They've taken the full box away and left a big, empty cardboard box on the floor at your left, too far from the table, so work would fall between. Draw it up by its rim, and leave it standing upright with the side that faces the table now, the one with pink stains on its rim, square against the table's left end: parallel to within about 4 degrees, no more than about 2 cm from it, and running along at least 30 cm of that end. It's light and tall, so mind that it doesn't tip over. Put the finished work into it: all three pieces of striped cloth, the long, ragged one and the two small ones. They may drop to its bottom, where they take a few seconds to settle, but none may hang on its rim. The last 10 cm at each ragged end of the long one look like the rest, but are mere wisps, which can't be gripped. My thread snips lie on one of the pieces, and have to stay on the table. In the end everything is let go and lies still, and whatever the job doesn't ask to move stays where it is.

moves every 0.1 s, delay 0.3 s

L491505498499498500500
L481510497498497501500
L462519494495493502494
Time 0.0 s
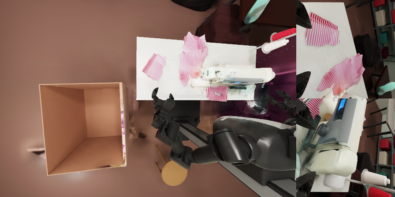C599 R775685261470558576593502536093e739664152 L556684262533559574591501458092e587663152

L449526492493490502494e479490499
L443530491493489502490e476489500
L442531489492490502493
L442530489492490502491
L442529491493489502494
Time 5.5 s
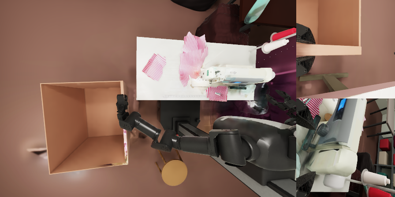C599 R775685261470558576593502536093e739664152 L478745250496583555600502505025e555656185

L499493501
L499487503501500500490
L498481507
L500482519
L503485529503501501490
L505489535503501501490
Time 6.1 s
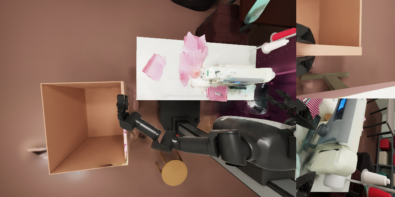C599 R775685261470558576593502536093e739664152 L479743249496584554600500506025e555657184

L506491537503500501490
L506491538
L507490539
L507490538
L506490538
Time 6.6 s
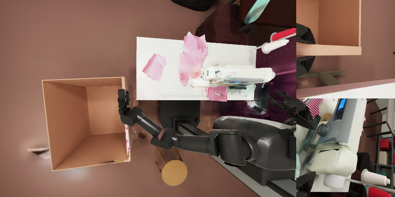C599 R775685261470558576593502536093e739664152 L482742261496584555600500507025e556657189

L506490538
L505490538
L505491537501500502490
L505491537
L506491537
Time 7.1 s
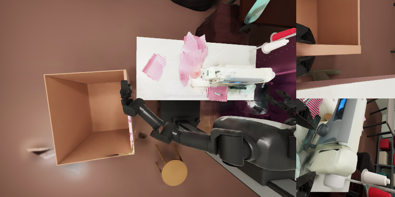C599 R775685261470558576593502536093e739664152 L486742277497583555600500507025e556658198

L506491537
L505491534
L505492531502500501490
L503495523
L503497517
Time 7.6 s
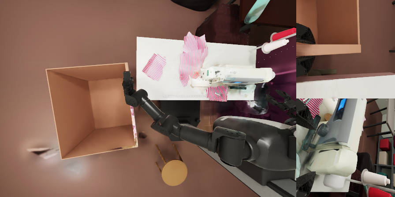C599 R775685261470558576593502536093e739664152 L491742291496584554600500507025e557657209

L503499514
L503500513501500502490
L502501511
L501501509
L500502506
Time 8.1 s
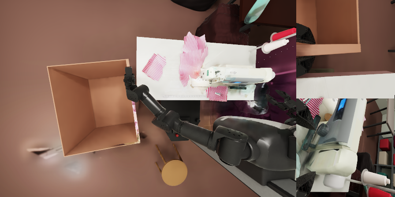C599 R775685261470558576593502536093e739664152 L493744298495584554600501508025e558655215

L500503503
L501502501
L501502500
L501502500
L501502500
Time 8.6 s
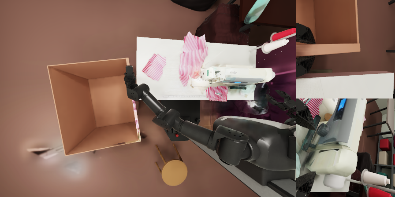C599 R775685261470558576593502536093e739664152 L492744300494583556600502508025e558655217

L501502500
L501502500
L501502500
L501502500
L501502500499500500514
L501502500499500500512
L501502499499500500509
L500503496
L500503497
L500502498
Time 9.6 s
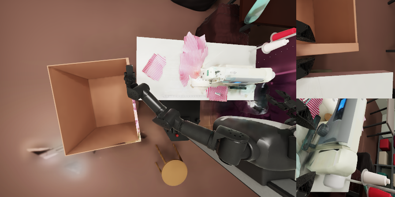C599 R775685261470558576593502536093e739664152 L492744301494583556600502507035e558655218

hold
L499498500501498497500
L499497499502496495500
L500495499504491489512
L501494499506487484512
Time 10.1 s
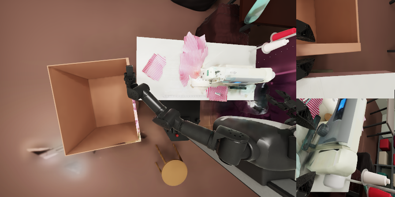C599 R775685261470558576593502536093e739664152 L493745300495583555600501508035e558654218

L502493502508485482524
L506494503509485482518
L508499505506490488524
L509503506503495495516
L511505508501497499522
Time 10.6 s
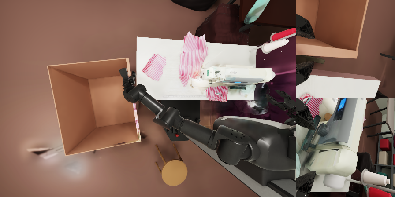C599 R775685261470558576593502536093e739664152 L494742300502576565593474528058e556651220

L511505508501498500515
L512503507501499499516
L512502504501499499509
L513499502501500500505
L514498500500502500500
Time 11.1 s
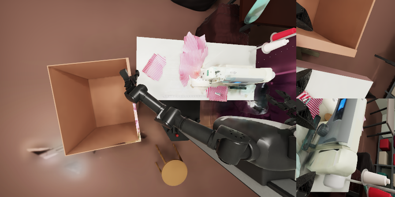C599 R775685261470558576593502536093e739664152 L498744303501575566590470532087e559655219

L514497500
L517497501501503499500
L521497501501506499500
L524497501501508499500
L524499501501508499500
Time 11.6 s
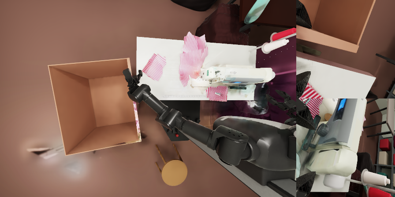C599 R775685261470558576593502536093e739664152 L504743303502575566591471531092e563660215

L527499503502508497500
L500500500500500500500
L500500500500500500500
L497498502
L498499501
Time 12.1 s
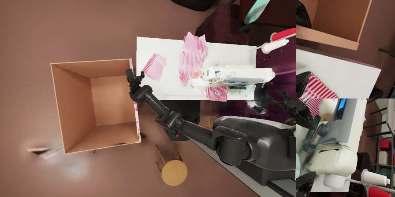C599 R775685261470558576593502536093e739664152 L507744301505576565593473525093e564662212

Le498498501
hold
hold
hold
hold
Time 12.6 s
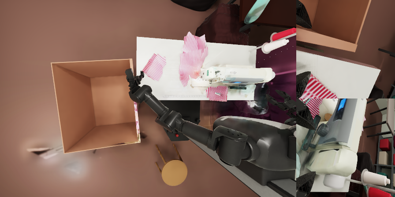C599 R775685261470558576593502536093e739664152 L506743302505576565593473524092e564661213

L501500500
L502499500500499499500
L505498501501499498500
L507498502502499497500
L509499501501499497500
L510499501501500498500
L511500501
L513500502501503497500
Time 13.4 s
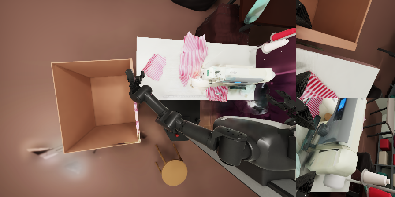C599 R775685261470558576593502536093e739664152 L507742302505575566592471526092e564662212

L514500503501504497500
L516500503501504497500
L516499503501503497500
L517499503501503497500
L517500505502504497500
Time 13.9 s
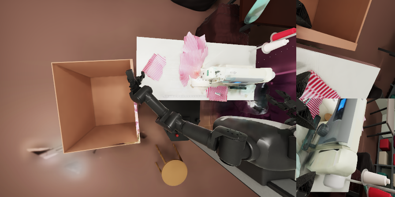C599 R775685261470558576593502536093e739664152 L508742301506575566593472524093e565663211

L518500505502504497500
L518500505501504497500
L519500505501504496500
L518500506502503496500
L518500505502503496500
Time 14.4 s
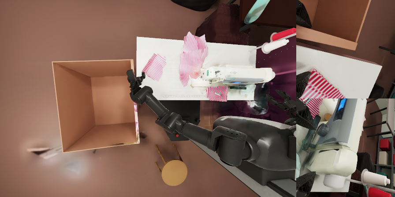C599 R775685261470558576593502536093e739664152 L509743300507576565594473522093e565663210

L519500505502503496500
L520500505502504496500
L521501505501504496500
L520501505501503496500
L520501505501503496500
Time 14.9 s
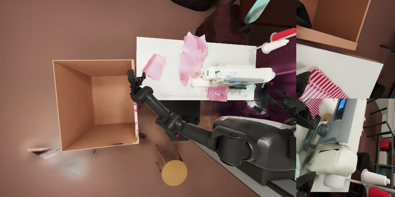C599 R775685261470558576593502536093e739664152 L510743300508576565594473520093e565663209

L520501505502504496500
L519501505502503496500
L518501505501502496500
L518501505501502496500
L517501506502502496500
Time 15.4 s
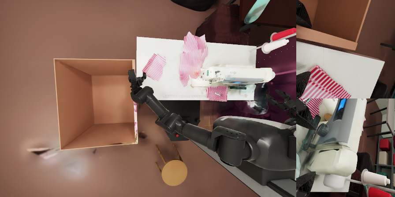C599 R775685261470558576593502536093e739664152 L512743300509576565595473518093e565664209

L516501506502502496500
L516501505501502496500
L516500505501502496500
L516500505501502496500
L516501505501502496500
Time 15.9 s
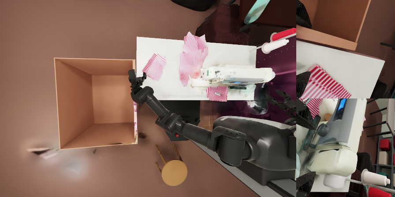C599 R775685261470558576593502536093e739664152 L512743300510576565594473518093e565664209

L516501505502502496500
L512500505502502496500
L508500504501502496500
L499501502501502496500
L489501501
L488483499
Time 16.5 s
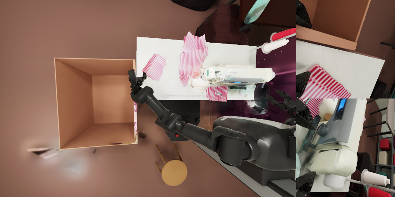C599 R775685261470558576593502536093e739664152 L512743300511575565594471517093e564663209

L492464499
L499457505501503503500
L503461507501506505500
L513479512502515508484
L520494515501523511484
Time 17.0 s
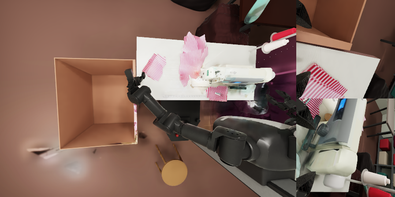C599 R775685261470558576593502536093e739664152 L510733300515575565594469515092e560660209

L525505515500525512475
L525507516500526513482
L526508517500524513479
L525508518500523512486
L525515522500515507489
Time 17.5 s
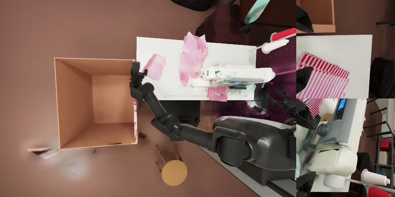C599 R775685261470558576593502536093e739664152 L519728308524577559597488477067e558658210

L523521525499508504494
L519519520499503501500
L514513515
L506506508
L504502503
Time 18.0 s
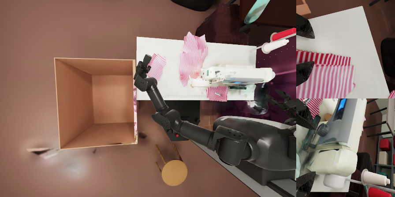C599 R775685261470558576593502536093e739664152 L529735320527580553589499455051e559656218

hold
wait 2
L501502501
L502503500
L503503499
L503503499
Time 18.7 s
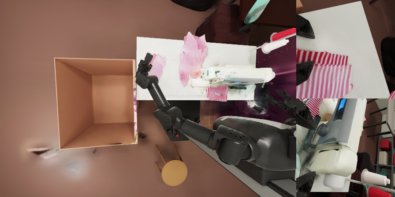C599 R775685261470558576593502536093e739664152 L531737321527580553589499455051e561655221

L503503500501501500500
L503502500
L502504499
L502503500
L502503500
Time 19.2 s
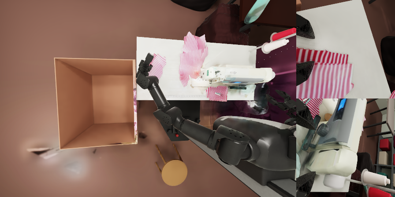C599 R775685261470558576593502536093e739664152 L532739321527580553589500454051e562656221

L501503501
L501504500
L501503500
L501503500
L501504500
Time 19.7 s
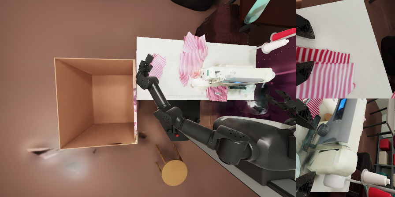C599 R775685261470558576593502536093e739664152 L532740321527580553589500454051e562656221

L500500500
L500500500
hold
hold
L500499499
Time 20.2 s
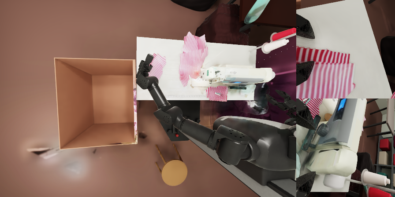C599 R775685261470558576593502536093e739664152 L532740321527580554589500455051e562656222

L500497499
L500497500501500500460
L499497501501500500460
L499498500500500500460
L499499500500500500477
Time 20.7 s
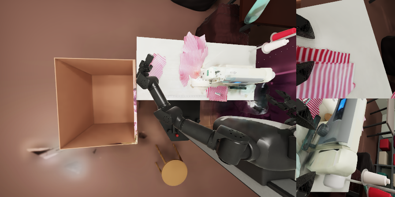C599 R775685261470558576593502536093e739664152 L532740321528580553589500454041e562656222

L500500500500500500491
L500500500500500500492
L500500500500500500492
L500500500500500500492
hold
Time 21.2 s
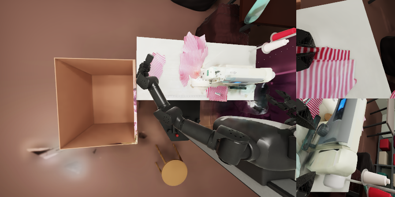C599 R775685261470558576593502536093e739664152 L532739321527580554589500454009e562657220

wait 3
L497490495501498500492
L494480489501495500492
L488461481503490500492
L485447475504487499492
L482441471505486500492
L483440471505485500492
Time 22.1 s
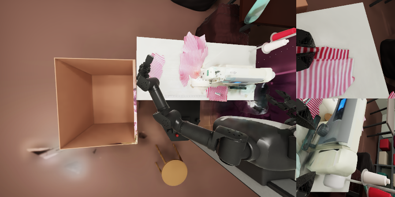C599 R775685261470558576593502536093e739664152 L530732316523579556593499462009e561659212

L483440471505485500492
L483440472506485500492
L479445471505486500492
L477451471504487500492
L470462472503487502492
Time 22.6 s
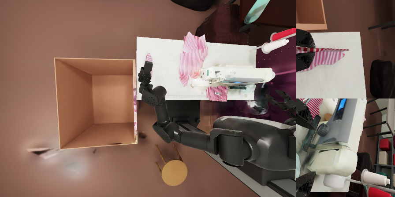C599 R775685261470558576593502536093e739664152 L522702300507575566599500489009e560662193

L465470473502488502492
L459483474501490502492
L453490475500491504492
L449501473499491504492
L446506474499492504492
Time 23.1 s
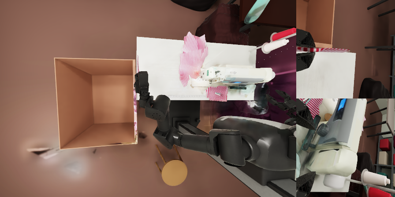C599 R775685261470558576593502536093e739664152 L507685286491572569599503511009e559661187

L444509473498492503492
L443508473498492504492
L443507473499492504492
L444509473499492503492
L447508474498492503492
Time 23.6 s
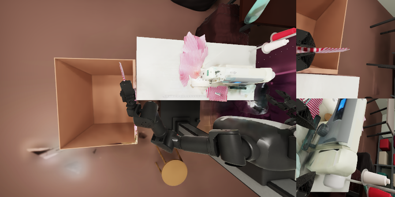C599 R775685261470558576593502536093e739664152 L480688272476573564597510524009e556657184

L450507477498493504492
L464504484499495503540
L477503489500496501540
L489500496500498501535
L496499499500500500517
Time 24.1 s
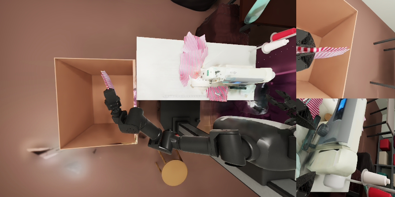C599 R775685261470558576593502536093e739664152 L456692259465573559592517535014e552653185

L499499500500500500506
hold
hold
hold
hold
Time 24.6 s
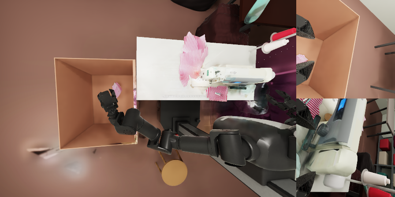C599 R775685261470558576593502536093e739664152 L453692258464573558592517536050e550652185

hold
hold
hold
hold
hold
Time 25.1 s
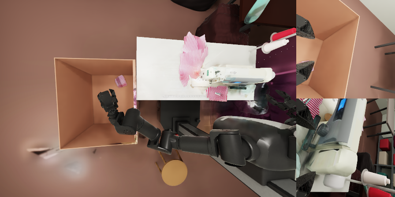C599 R775685261470558576593502536093e739664152 L453692258464573558592517536050e551652185

hold
hold
hold
hold
hold
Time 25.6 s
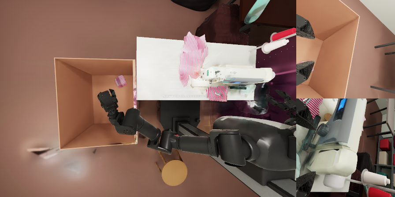C599 R775685261470558576593502536093e739664152 L453692258463573558592517536050e551653185

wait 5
L510502504
L521505509500501499500
L541510518499503499500
L555513523499504498500
L562515527499505498500
L561514527499504499500
L564514528499504498500
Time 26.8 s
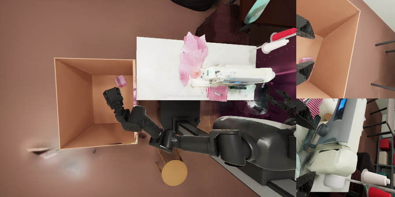C599 R775685261470558576593502536093e739664152 L468695264467574558593515534050e556658185

L564514528499505498500
L563513528500505498500
L564514527500504498500
L564514527499504498500
L565514528499505497500
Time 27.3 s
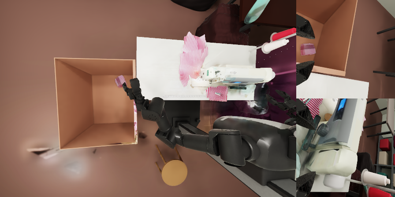C599 R775685261470558576593502536093e739664152 L498703278472576559595513528050e568667187

L564513528499505498500
L564514528499504498500
L566514528500505497500
L566514528500505497500
L564514526499504498500
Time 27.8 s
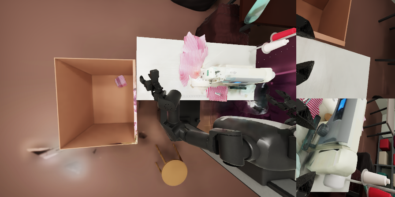C599 R775685261470558576593502536093e739664152 L529710292478578559597510523050e580673194

L565513527499504497500
L566514527499504497500
L565515526499504497500
L566515526499505497500
L564515526499504498500
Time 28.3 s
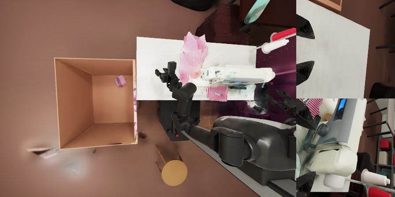C599 R775685261470558576593502536093e739664152 L560717307485579559598506517050e595677203

L565515526499504498500
L565515525499505497500
L556513523499504498500
L553514522499503498500
L539510516
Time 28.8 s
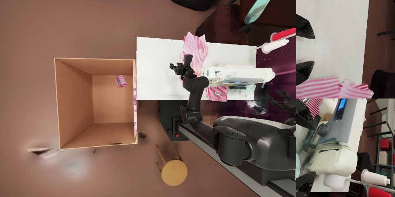C599 R775685261470558576593502536093e739664152 L593724321493580559599502510050e608676212

L525508509498502500500
L510504504
L503501502
hold
hold
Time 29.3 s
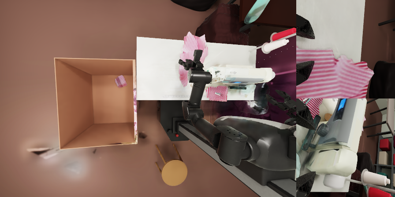C599 R775685261470558576593502536093e739664152 L610728329496581558600500507050e609675218

L500502499
L500502499
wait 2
L499505500
L499508501
L500515501
L501520502e486501498
L501521501e483500499
L496519500
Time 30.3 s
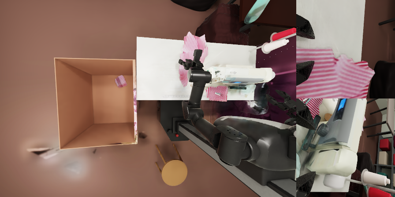C599 R775685261470558576593502536093e739664152 L610731330496581558600500507050e608675218

L500512500
L501508500
L500503501500500500460e489499500
L500501500500500500460e489499500
L498500501501500500460
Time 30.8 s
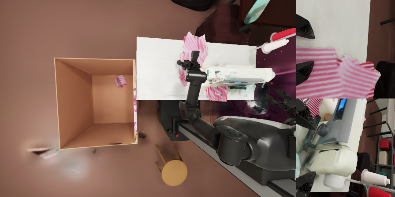C599 R775685261470558576593502536093e739664152 L610739331496581558600500507050e604675218

L501500500500500500477
L501500499500501500491
L501500500500501500492
L501500500500500500492
hold
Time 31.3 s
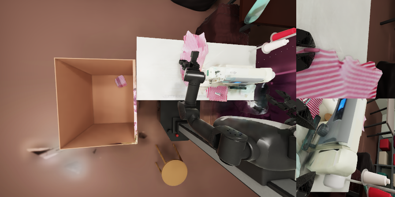C599 R775685261470558576593502536093e739664152 L610739331496581558600500507009e601674218

hold
hold
hold
L494490498501501500492
L489480497502501500492
